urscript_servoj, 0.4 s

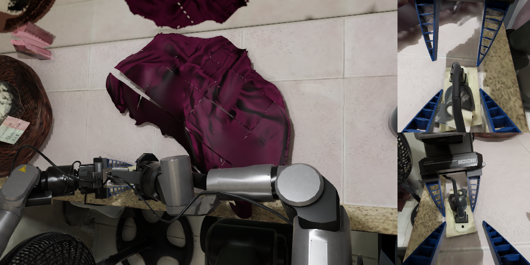R joints -71 -15 78 -94 129 -37 102, 256 274 47, 3 77 -64, 100 -3 1, 59. L joints -2 84 -31 -84 -33 -66 31, 244 326 11, 10 -78 -61, -99 -12 -1, 58. Camera 308 -209 866, 8 34 -94, 3 -94 -34
servoj([-1.2426, -0.2673, 1.3606, -1.6427, 2.2520, -0.6489, 1.7854]) # right
rq_move(106) # right
servoj([-0.0306, 1.4651, -0.5361, -1.4603, -0.5769, -1.1517, 0.5438]) # left
rq_move(109) # left

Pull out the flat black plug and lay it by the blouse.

servoj([-1.2421, -0.2645, 1.3615, -1.6433, 2.2524, -0.6474, 1.7856]) # right
servoj([-0.0299, 1.4630, -0.5400, -1.4628, -0.5830, -1.1435, 0.5421]) # left
rq_move(153) # left
